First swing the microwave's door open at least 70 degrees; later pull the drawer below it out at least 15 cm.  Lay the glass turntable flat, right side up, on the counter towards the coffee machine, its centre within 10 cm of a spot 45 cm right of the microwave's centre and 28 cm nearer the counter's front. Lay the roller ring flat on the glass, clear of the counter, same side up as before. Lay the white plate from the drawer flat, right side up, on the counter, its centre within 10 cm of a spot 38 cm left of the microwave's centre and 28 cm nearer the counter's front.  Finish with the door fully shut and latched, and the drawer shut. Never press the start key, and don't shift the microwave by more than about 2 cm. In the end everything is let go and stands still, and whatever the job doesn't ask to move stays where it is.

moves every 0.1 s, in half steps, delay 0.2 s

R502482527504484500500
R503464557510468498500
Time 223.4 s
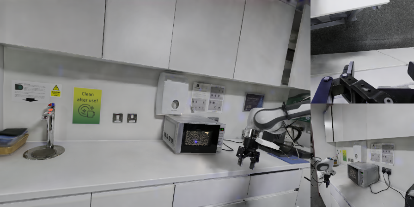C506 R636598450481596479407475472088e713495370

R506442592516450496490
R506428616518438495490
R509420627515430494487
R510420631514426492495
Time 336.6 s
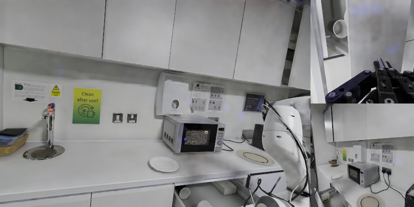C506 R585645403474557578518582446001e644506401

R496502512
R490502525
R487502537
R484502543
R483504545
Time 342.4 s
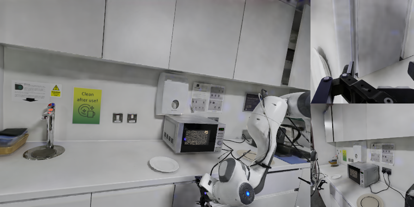C506 R569634446473558577519582445088e654501413

R507492495
R503496501
hold
hold
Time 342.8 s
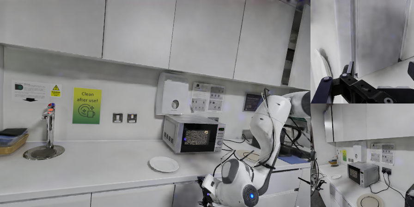C506 R571633444473557578519582447088e656500411

R498504501
R498504501
R498504501
R498504501
R498504501
R498504501
R498504501
R498504501
R498504501
R498504501
R498504501
R498504501
R498504501
R498504501
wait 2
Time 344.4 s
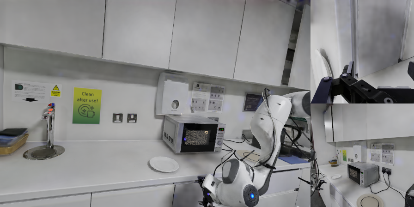C506 R571633444473557578518582446088e656500411

hold
hold
hold
hold
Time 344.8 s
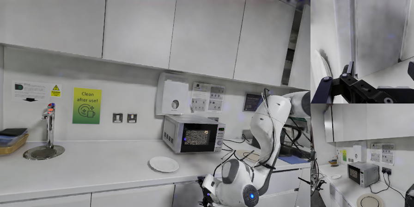C506 R571633444474557578518582446088e656500411

done
